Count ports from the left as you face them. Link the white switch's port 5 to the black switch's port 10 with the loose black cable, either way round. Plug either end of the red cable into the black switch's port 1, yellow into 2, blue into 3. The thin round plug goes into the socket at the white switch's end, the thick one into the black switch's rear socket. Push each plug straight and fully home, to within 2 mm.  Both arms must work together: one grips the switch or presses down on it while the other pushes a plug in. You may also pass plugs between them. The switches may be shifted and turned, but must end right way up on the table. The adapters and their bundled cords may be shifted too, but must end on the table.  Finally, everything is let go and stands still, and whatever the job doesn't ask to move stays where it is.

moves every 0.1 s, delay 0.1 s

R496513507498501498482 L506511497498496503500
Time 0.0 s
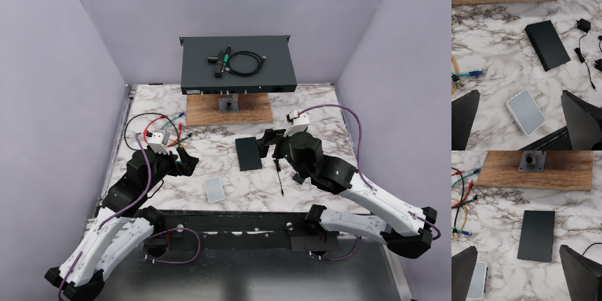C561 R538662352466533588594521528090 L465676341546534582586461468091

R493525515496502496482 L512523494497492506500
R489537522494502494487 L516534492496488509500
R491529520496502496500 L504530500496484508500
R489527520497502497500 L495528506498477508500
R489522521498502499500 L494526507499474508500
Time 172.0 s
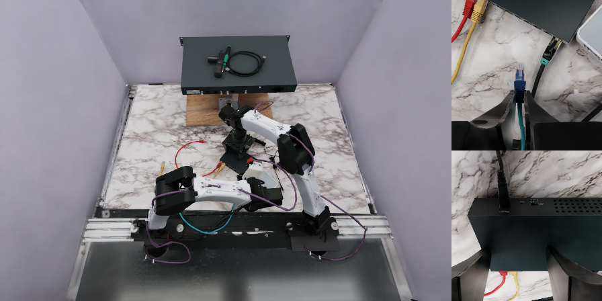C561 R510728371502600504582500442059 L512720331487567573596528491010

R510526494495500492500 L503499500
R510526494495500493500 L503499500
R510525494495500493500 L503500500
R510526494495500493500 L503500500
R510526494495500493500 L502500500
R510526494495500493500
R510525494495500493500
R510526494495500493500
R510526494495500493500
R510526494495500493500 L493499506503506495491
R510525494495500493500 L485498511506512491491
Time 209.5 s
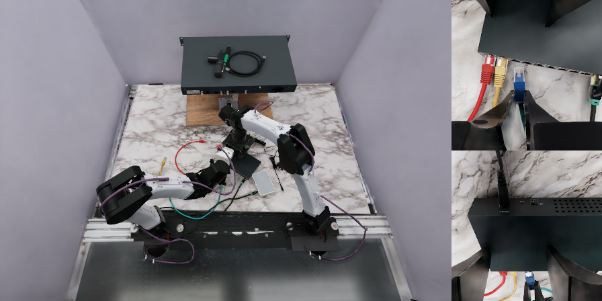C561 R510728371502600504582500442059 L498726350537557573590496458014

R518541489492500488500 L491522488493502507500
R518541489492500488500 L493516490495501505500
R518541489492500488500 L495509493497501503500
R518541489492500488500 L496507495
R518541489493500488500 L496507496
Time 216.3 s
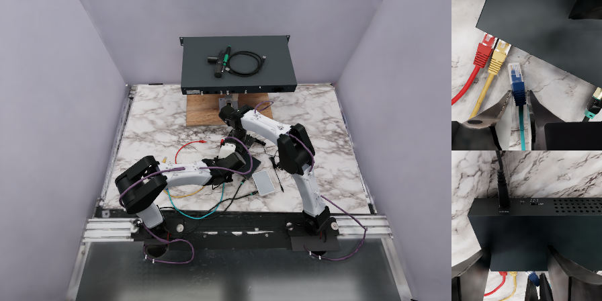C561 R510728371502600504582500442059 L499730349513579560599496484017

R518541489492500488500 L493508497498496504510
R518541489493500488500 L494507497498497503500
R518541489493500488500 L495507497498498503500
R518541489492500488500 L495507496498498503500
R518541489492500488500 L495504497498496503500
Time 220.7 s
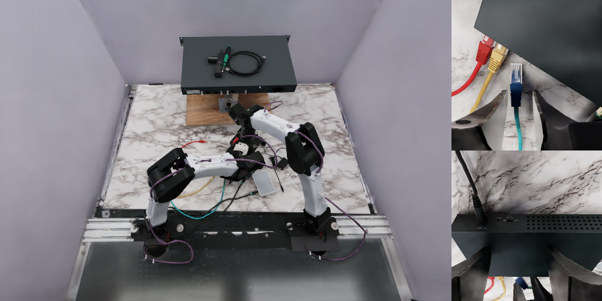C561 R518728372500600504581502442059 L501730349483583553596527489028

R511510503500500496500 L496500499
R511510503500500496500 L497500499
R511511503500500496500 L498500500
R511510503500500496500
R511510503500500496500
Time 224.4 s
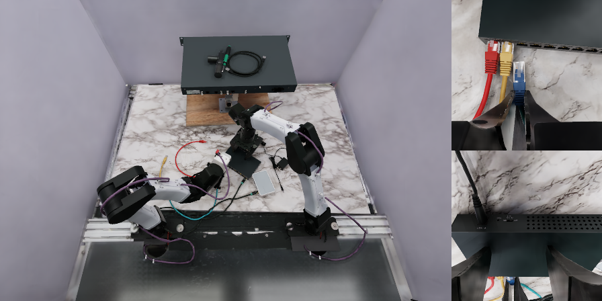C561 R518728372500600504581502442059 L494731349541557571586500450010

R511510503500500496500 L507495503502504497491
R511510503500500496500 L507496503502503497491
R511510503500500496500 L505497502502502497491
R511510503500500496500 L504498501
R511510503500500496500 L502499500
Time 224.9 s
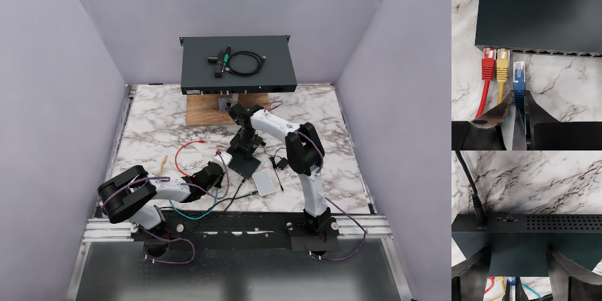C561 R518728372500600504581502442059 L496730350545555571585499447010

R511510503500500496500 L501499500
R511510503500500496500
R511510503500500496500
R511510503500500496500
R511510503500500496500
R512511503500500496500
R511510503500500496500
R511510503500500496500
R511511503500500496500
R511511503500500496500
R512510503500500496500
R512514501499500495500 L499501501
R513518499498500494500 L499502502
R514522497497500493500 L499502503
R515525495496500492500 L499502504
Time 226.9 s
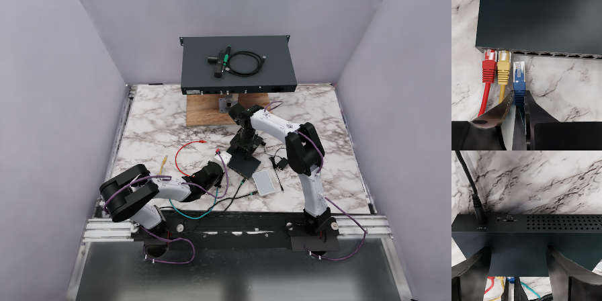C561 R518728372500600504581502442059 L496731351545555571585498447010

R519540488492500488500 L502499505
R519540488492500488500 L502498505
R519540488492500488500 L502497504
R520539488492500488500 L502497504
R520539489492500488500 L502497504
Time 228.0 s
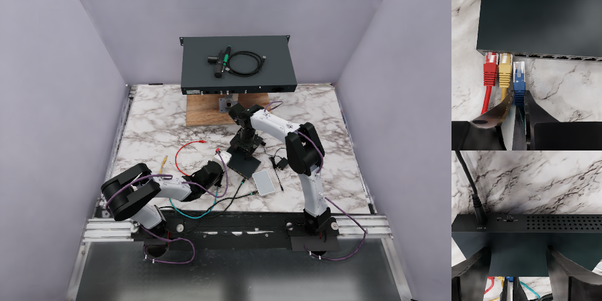C561 R518728372500600504581502442059 L496731352545554571585498447010

R520539489492500488500 L502498501
R519540488492500488500
R519539488492500488500
R519540488492500488500
R519540489492500488500 L501500500
R520540489492500488500 L501500501
R519539489492500488500 L502500502
R519539488492500488500 L502499502
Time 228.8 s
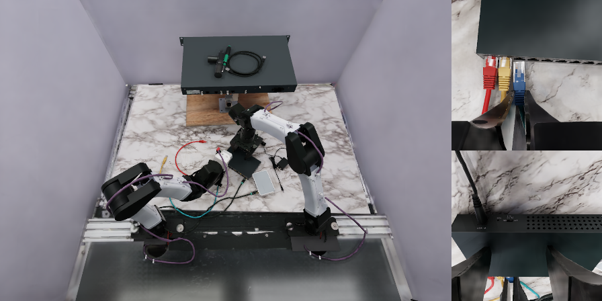C561 R518728372500600504581502442059 L497731352545554571585499447010

R519539488492500488500 L502499502
R519539488492500488500 L501500502
R519540488492500488500 L501501502
R519540489492500488500 L501501502
R520539489492500488500 L501500502
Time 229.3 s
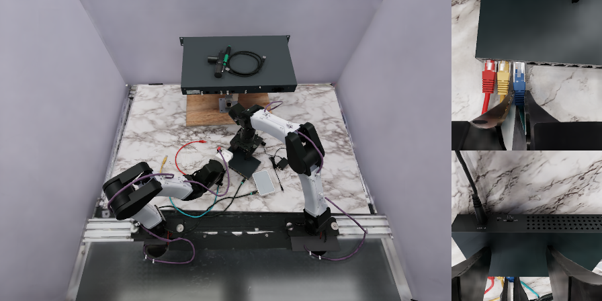C561 R518728372500600504581502442059 L497731353545554571585498447010

R520539489492500488500 L501500502
R519539488492500488500 L501500502
R519540488492500488500
R519540488492500488500
R519539489492500488500
R519540488492500488500
R519539489492500488500
R518540486491500488500 L502498501501500499491
R516540484491499489500 L504496503501500498491
R514540482490499489500 L506494505502500497491
R514540481489499490500 L507492507503500496491
R512540479488499490500 L509489508504500495491
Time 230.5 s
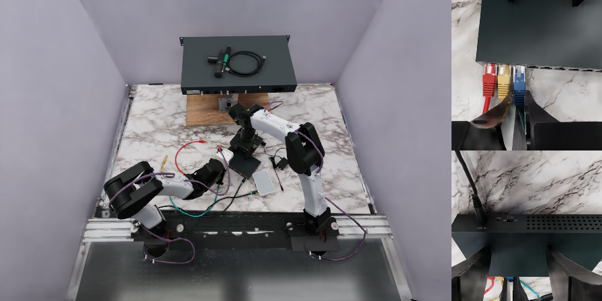C561 R518728372500600504581502442059 L498730354545554571585499447010

R511540477487499491500 L511487510504500494491
R511540477488499491500 L510487509504500494491
R510540475487498491500 L512485511505500493491
R508540473486498492500 L514483512505500492491
R508540473486498492500 L514483512505500492491
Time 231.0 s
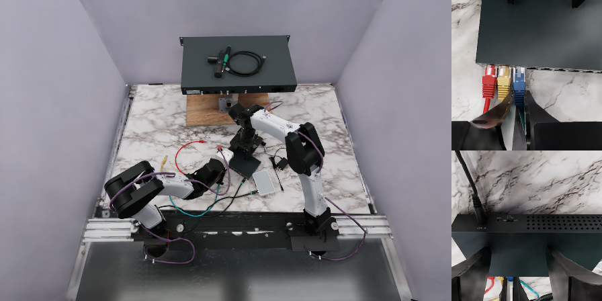C561 R518728372500600504581502442059 L498730354545553571585499447010

R506540471485498492500 L515481513506500491491
R505540469485498493500 L517479514506500490491
R504540469484498493500 L517478514506499490491
R504541469485498493500 L517478514506499490491
R505541469485498493500 L516478513506499490491
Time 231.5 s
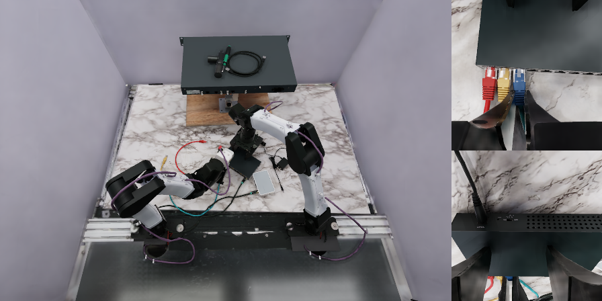C561 R518728372501600503581502442059 L498730355546553572584499446010

R505541470485498493500 L516478513506499490491
R505540470485498493500 L516478512506499490491
R505540470485498493500 L516478512506499490491
R505541470485498493500 L515478512505499490491
R505540470485498493500 L515478512505499490491
R505541470485498493500 L515478512505499490491
R505540470485498493500 L515478511506499490491
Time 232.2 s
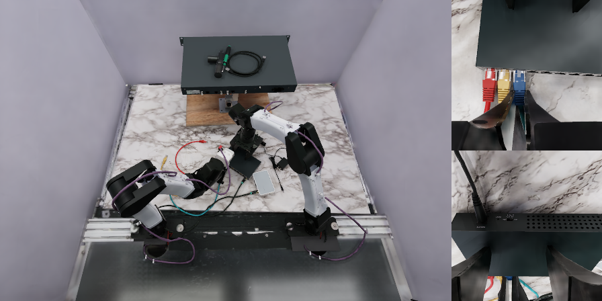C561 R518728372501600503581502442059 L499730355546553572584499446010

R505540470485498493500 L515478511506499490491
R506536476488498493500 L511484509504499492491
R508532482490499493500 L508490506503499495491
R509527488493500493500 L504495503501500497491
R509523494495500493500 L500500500500500500491
R509523493495500493500 L500500500500500500514
R509523493495500493500 L501500500500500500508
R509523493495500493500 L501500500500500500506
R509523493495500493500
R509523493495500493500
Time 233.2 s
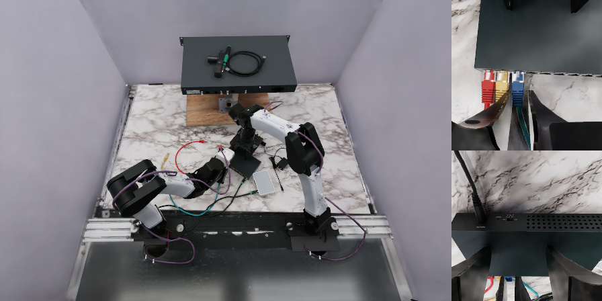C561 R518728372501600503581502442059 L499731355547553571584499446018

R509523493495500493500
R509523493495500493500
R506517494496500495500
R504512496497500497500
R501506497498500498500 L497490497
R499500499499500500500 L495481493
R499492498 L492466488
R499484498 L489454484
R499475498 L491465487508508513500
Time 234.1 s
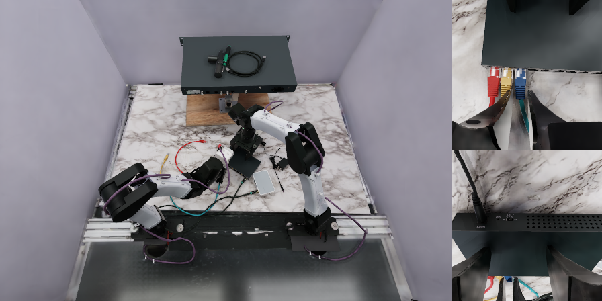C561 R518728372501600503581501442059 L497725354546552572584500446017

R498467499 L493485489514518528500
R512470494500495500500 L493507491517523537500
R528477486500490499500 L492515492517524540500
R542482479500485499500 L493510495518523537500
R534480485502488500500 L495506497514517527500
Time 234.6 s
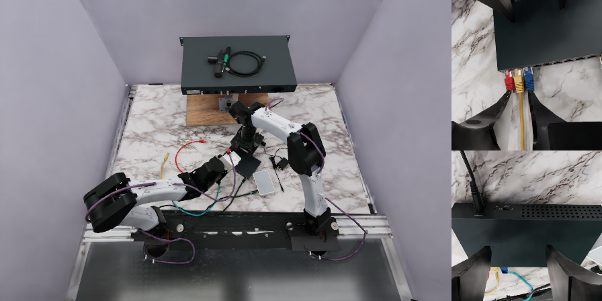C561 R521725369502600501584498446059 L497717352547551572568531434017

R534476493505487502500 L496504498514517526500
R534479495506485503500 L497504498515518527500
R542484488504482501500 L498505497517521530500
R533484492504486501500 L499505497513517523500
R533483494505485501500 L499504497514517524500
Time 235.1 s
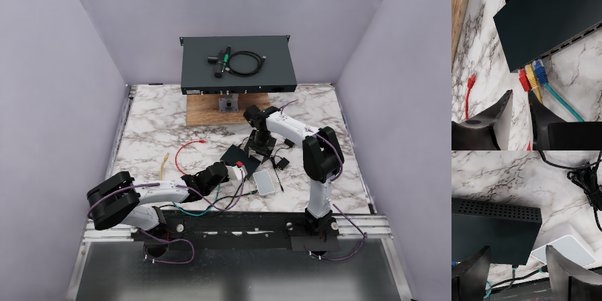C561 R535722363503600500591497459059 L496717352546552572539561431017

R534484493505483502500 L498504498515518525500
R543486488504481501500 L498505496517521529500
R534485492504486501500 L497507496513517523500
R533485493505485501500 L497507496514517524500
R533487491505483501500 L497507497515518525500
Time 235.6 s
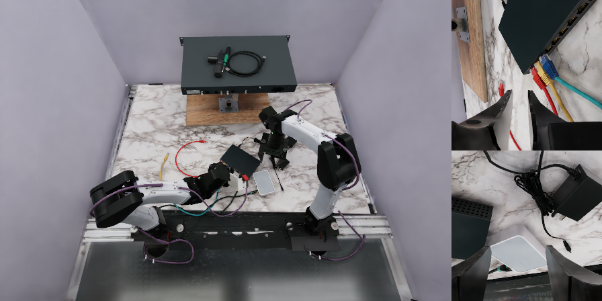C561 R548720359502600502597499475059 L496716352545553572505579439017

R542489486504481500500 L498507496517521529500
R533488491503486501500 L498507496513517522500
R532488492504485501470 L504505494505515517500
R533491490504484501470 L510504493497513512500
R541493484503482500479 L515504490492514511500
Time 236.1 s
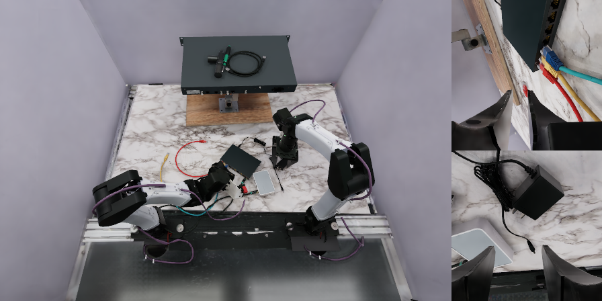C561 R561719355502600504600499491041 L496716353544554572474584453017

R531491489503486501500 L515504491491512508500
R530493491504486501500 L515507489489512508500
R531498490503486501500 L513512487487513510500
R540502484502486501500 L515512486485514511500
R530499490502489502500 L511511488487512509500
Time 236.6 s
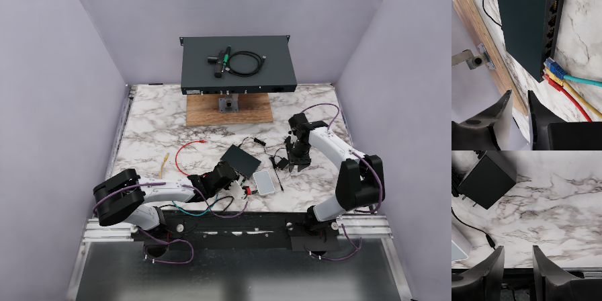C561 R575720349502600505600497504030 L502714352547562563462579451017

R528499492504488503500 L510512487487512509500
R529501492504487502500 L509513486486512510500
R536504487503487502500 L513512486485513511500
R528501491503489502500 L510510487487511509500
R514497498504490502500 L512510485484513510500
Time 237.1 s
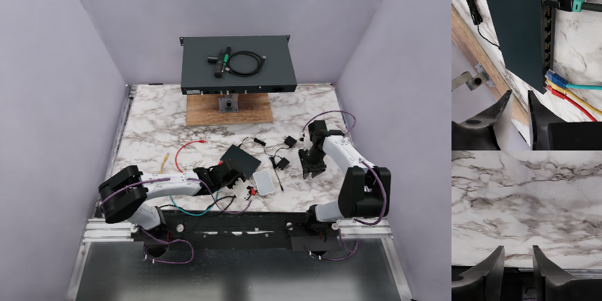C561 R589723343502600505599497513030 L508714351547572551450570448017

R502495503504492503500 L513512482481516513500
R498495503504495503500 L519511482479518515500
R497495502503497503500 L521510480477520516500
R497495502503498503500 L518512476476521517500
R497495501503498503500 L514514474475521518500
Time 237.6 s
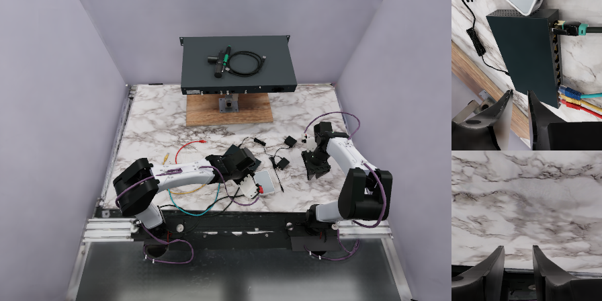C561 R591723343502600506598497519030 L518712350545583533435555448017

R497495501502499503500 L512514472474521518500
R498497500 L511514471474520519500
L513515469473520519540
L514516467473520519540
L513518465474519519540
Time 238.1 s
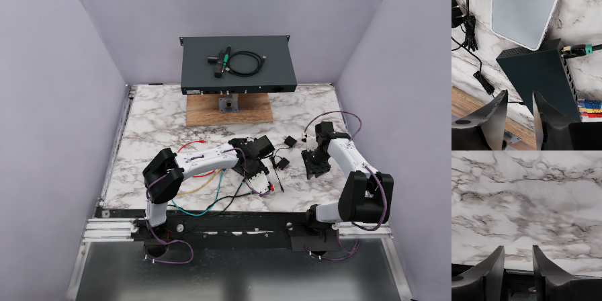C561 R591722344499600509598499521030 L530713349534594507417533456042

L510517464475517517534
L505515465477514516530
L497511466480511513516
L494511466482509511500
L492512468483508510500
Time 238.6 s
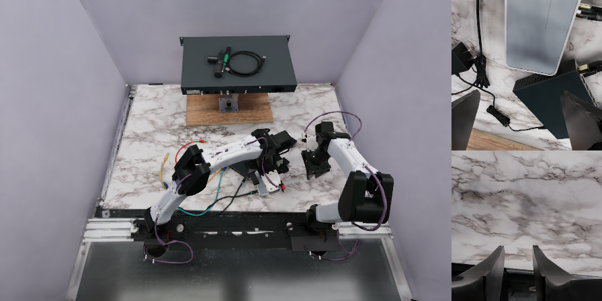C561 R590722343499600508598499521030 L540717347521597489408516465089

L495512471485507509500
L497512473486506508500
L496512473486505508500
L496510473486505507500
L497509474486505507500
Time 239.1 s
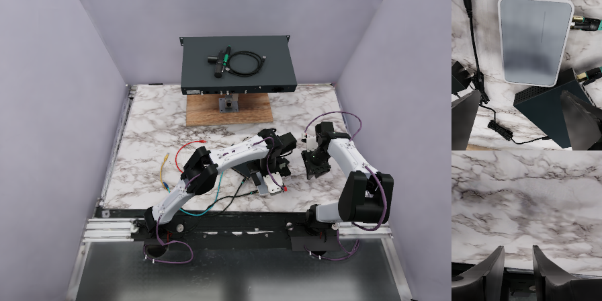C561 R590722343499600508598499521030 L542720345515597482405509470089

L495508474487504507500
L493507475488503506500
L490505475488502506500
L489503476489502505500
L490503477489502504500
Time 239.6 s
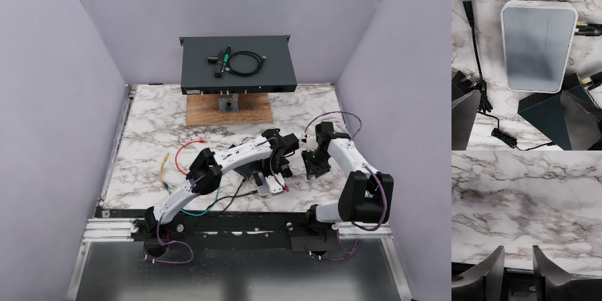C561 R590722343499600508598499521030 L543721345512597479404506472089

L491504478489501504500
L492504480490501504500
L493504484493501504500
L495503489495500503500
L497502495
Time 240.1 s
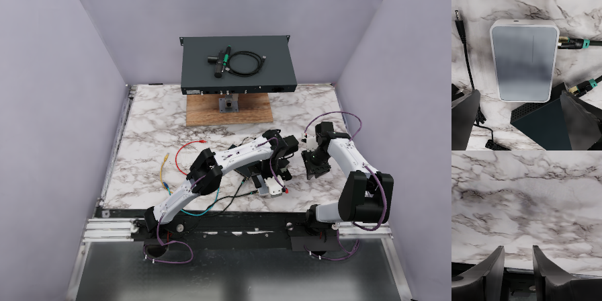C561 R590722343499600508598500521030 L541722340509595472404501473089

L498501499
L499501502
L499501502
L499501503
L499501502
L500501502
L500501502
L500501503
L500501502
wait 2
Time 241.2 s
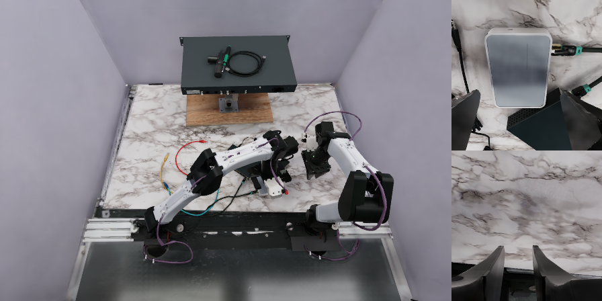C561 R590722343499600508598500521030 L541722338508595469404499473089

L502499502
L501499502
L501499502
L501499502
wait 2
L501506502501500500496
L501513502
L500518502
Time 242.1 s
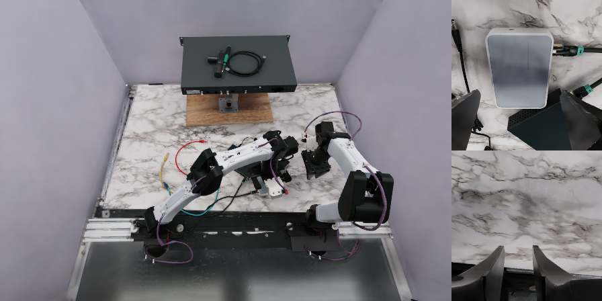C561 R590722343499600508598500521030 L541723338508595470404500473088

L499520501
L500516502
L502509502
L501508502
L500509501
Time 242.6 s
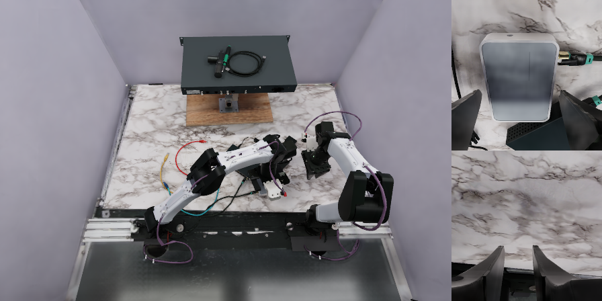C561 R590722343499600508598500521030 L541728339508595470404500473086

L498511501
L498512501
L498510501
L499507501
L498506500
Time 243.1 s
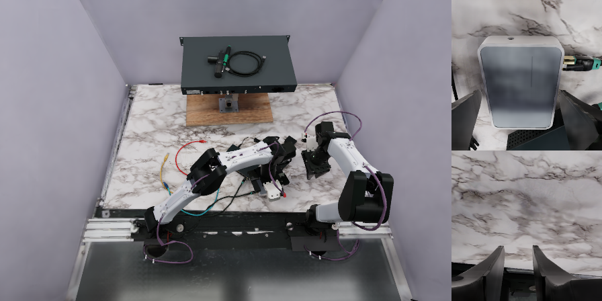C561 R590722343499600508598500521030 L542731339509595470404500473086

L498504500
L498504500
L497503499500501501472
L497503499500501501472
L497503499500501501480
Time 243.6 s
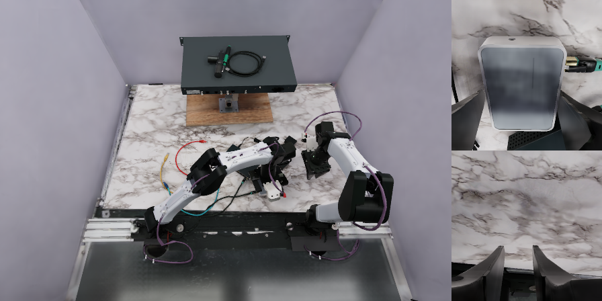C561 R590722343499600508598500521030 L542731339509595470404501474074

L498502500500501501489
L497502500500501501489
L497502500500501501489
L497502499
L498502499
L498502499
L497502500
L497502500
L497502500
L498502499
L498502499
L498498495500498501490
L499494490500496500490
L498493488500489500490
L499492486500484500490
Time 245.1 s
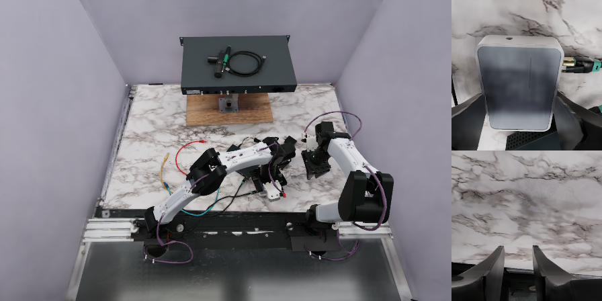C561 R590722343499600508598500521030 L541732339510595471404501472070

L500492484499479500490
L501491482499476500490
L503490484498472499490
L504490485498470498490
L505490487498468498490
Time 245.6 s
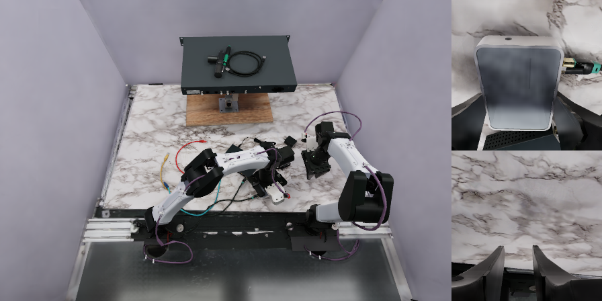C561 R590722343499600508598500521030 L540732336515596475413501451070

L505490488498467497490
L506490489498467497490
L506490490498466497490
L507489492498466497490
L507489492498465497490
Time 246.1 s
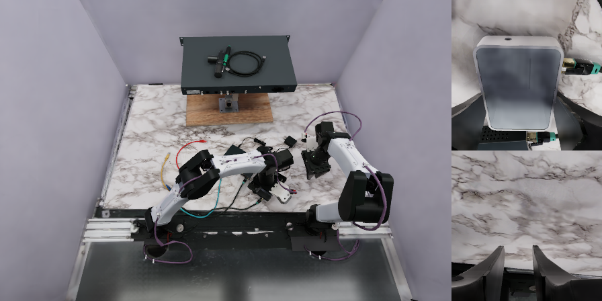C561 R590722343499600508598500521030 L539732333522596482435500424070

L506489493498465497490
L505489493499465496490
L506489494499465496490
L506490494499465496490
L507490496500465496490
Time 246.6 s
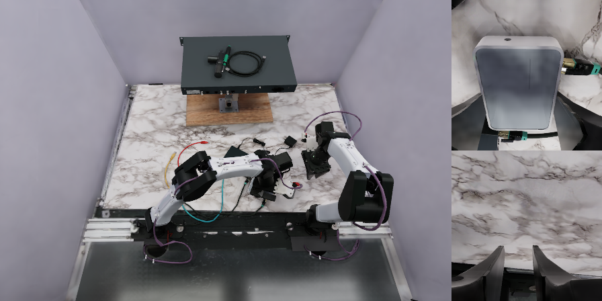C561 R590722343499600508598500521030 L538732332526596490466500406070

L506490496500465495490
L506490497500464495490
L507490497500464495490
L507490498500464495490
L507491498500464495490
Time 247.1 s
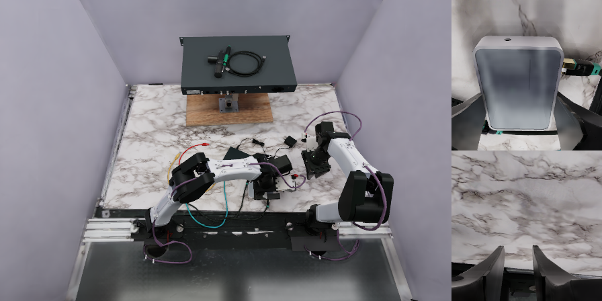C561 R590722343499600508598500521030 L537732330527596500501500400070

L507493498501472495490
L508495499501480495490
L508498500501487495490
L508500500501491495490
L508500500501493495490
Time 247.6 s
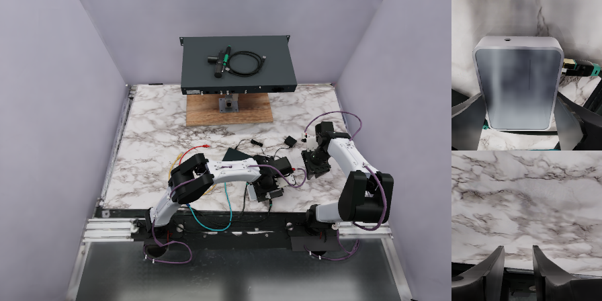C561 R590722343499600508598500521030 L536732330527596506522500403070

L508500500501493496490
L508500500501494496514
L508500500501494496509
L509499500501494496507
L510496500501496496500
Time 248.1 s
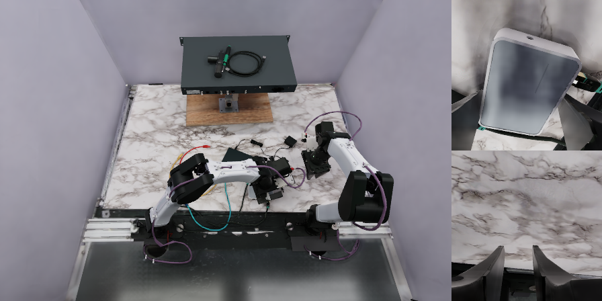C561 R590722343499600508598500521030 L536733330527596508526500403081

L509496500501498496500
L509496499500499497500
L508495499502500491500
L506494500503501485500
L504494500505501480500
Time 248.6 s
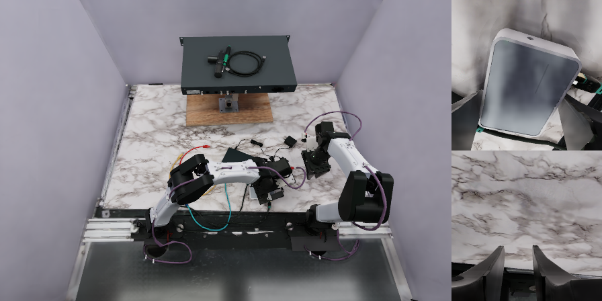C561 R590722343499600508598500521030 L537733330530595510529501404081

L503492500505501477500
L503492500505502477500
L504492500504502477500
L504492500504503477500
L503493500504503477500
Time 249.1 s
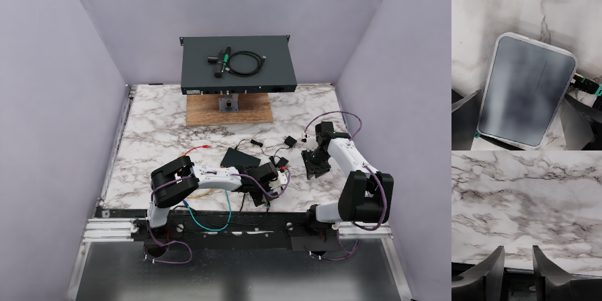C561 R590722343499600508598500521030 L537732330554582519529503404081

L503494499504504477500
L502494498503505477500
R486496496 L502495497502505480500
R472492492 L501496496502505482500
R460489489 L501498496501505484500
